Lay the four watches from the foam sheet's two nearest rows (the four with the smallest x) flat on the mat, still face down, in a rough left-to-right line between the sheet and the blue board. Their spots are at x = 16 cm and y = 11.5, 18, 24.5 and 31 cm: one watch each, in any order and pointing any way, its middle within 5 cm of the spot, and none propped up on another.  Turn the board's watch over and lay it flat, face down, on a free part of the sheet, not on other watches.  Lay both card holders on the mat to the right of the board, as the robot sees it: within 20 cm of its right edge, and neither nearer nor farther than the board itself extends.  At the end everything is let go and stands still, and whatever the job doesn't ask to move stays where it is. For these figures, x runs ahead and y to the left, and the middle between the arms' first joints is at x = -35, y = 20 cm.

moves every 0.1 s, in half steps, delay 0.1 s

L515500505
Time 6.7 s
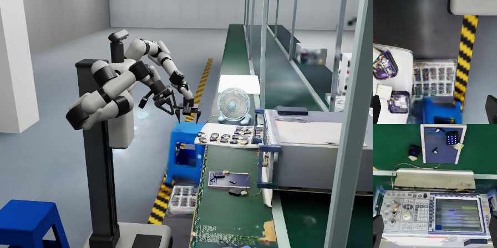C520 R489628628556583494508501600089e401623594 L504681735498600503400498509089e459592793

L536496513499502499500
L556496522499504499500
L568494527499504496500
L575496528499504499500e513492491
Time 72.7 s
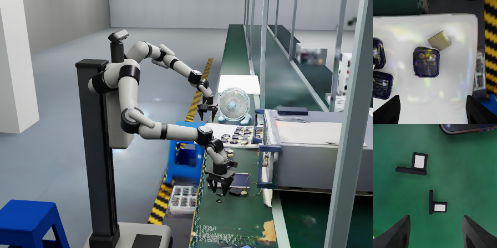C520 R535700589501600500582499443044e448627598 L531681744500600500405500530056e462598793

R456424535497458503500
R456446535498460504500
R462460524500470503500
R474484510501486504500
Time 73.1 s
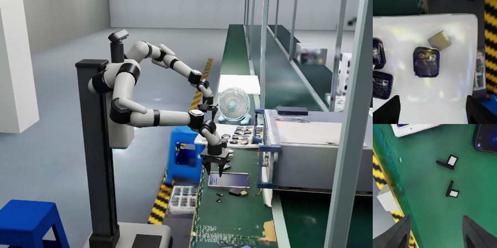C520 R529684596502600499595498468044e441615591 L531681744500600500405500530056e462598793

R486496502500496503500
R494504500
R496504501
R496504504
R496504504
R497504503
R497504503
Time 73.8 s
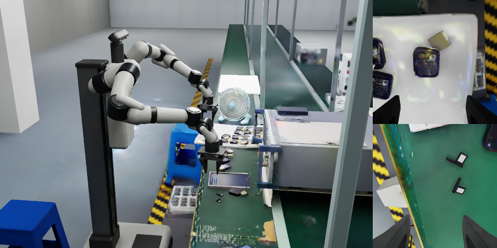C520 R527684596501600499595498470044e439612590 L531681744500600500405500530056e462598793

hold
hold
hold
hold
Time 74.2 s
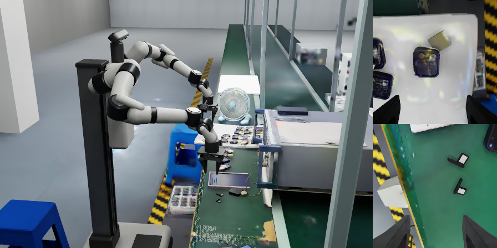C520 R527684596501600499595499470044e439612590 L531681744500600500405500530056e462598793

hold
hold
hold
hold
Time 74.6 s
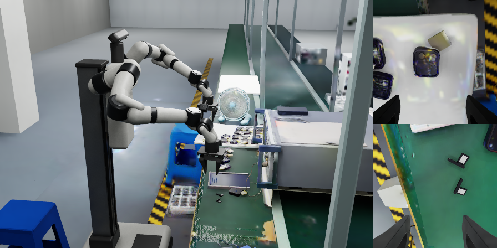C520 R527684596501600499595499470044e439612590 L531681744500600500405500530056e462598793

hold
hold
hold
hold
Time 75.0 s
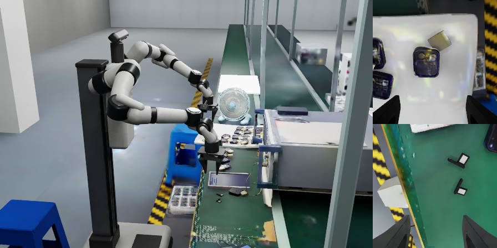C520 R527684596501600499595499470044e439612590 L531681744500600500405500530056e462598793

done
